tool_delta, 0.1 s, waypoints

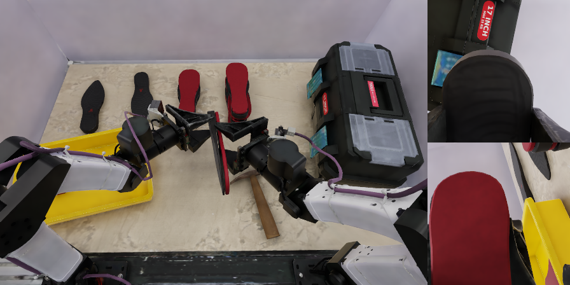R 21 535 310, -57 23 79, 4 97 -25, 90. L -15 528 348, 76 12 64, -3 -98 22, 51. Camera 694, 0 87 49, 100 0 0

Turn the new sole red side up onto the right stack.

R497486502505499500501 L500500500501501500462
